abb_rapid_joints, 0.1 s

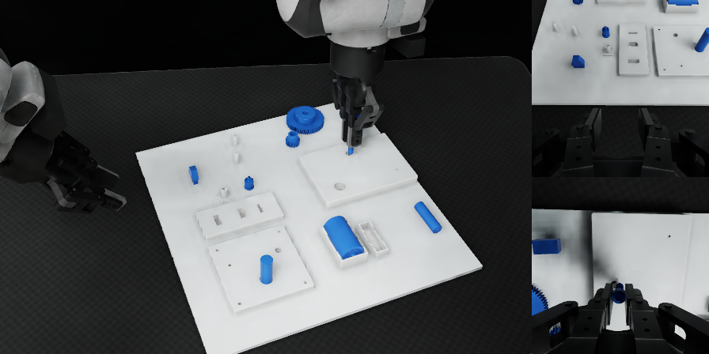R joints 6 33 2 -107 -1 130 35, 587 -171 62, -18 -1 -98, -94 -31 17, 12. L joints 31 7 -30 -149 -73 143 93, 444 168 108, 20 -61 -76, -95 -31 1, 34. Camera -119 -2 700, 70 -4 -72, -5 -100 0
T_ROB_R: MoveAbsJ [6.1,33.3,1.7,-107.2,-0.7,130.4,34.9], vmax, fine, tool0;
T_ROB_R: g_MoveTo 11.6;
T_ROB_L: MoveAbsJ [30.8,7.3,-29.7,-148.5,-73.0,143.5,93.5], vmax, fine, tool0;
T_ROB_L: g_MoveTo 34.1;

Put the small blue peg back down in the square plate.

T_ROB_R: MoveAbsJ [6.6,33.3,1.3,-107.3,-0.7,130.9,35.0], vmax, fine, tool0;
T_ROB_R: g_MoveTo 0.0;
T_ROB_L: g_MoveTo 34.2;
